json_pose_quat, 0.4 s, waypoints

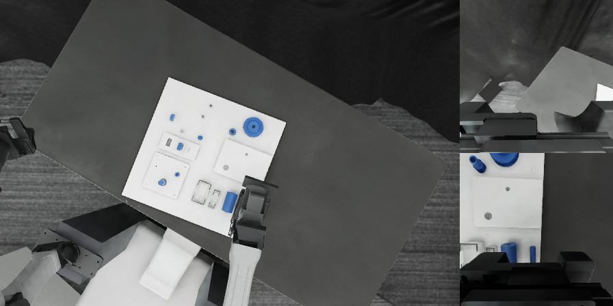R 348 -164 42, 24 2 -97, 16 -99 2, 33. L 274 451 221, 60 44 -67, 57 -82 -3, 74. Camera 442 -57 1194, 4 2 -100, 47 -88 0
{"right": {"position": [0.348, -0.164, 0.042], "rotation": [0.000, -0.989, -0.080, -0.123], "gripper": 0.033}, "left": {"position": [0.274, 0.451, 0.221], "rotation": [0.132, -0.875, -0.266, -0.382], "gripper": 0.074}}

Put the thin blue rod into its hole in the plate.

{"right": {"position": [0.347, -0.160, 0.040], "rotation": [0.009, -0.988, -0.086, -0.127], "gripper": 0.032}, "left": {"rotation": [0.132, -0.875, -0.266, -0.381]}}
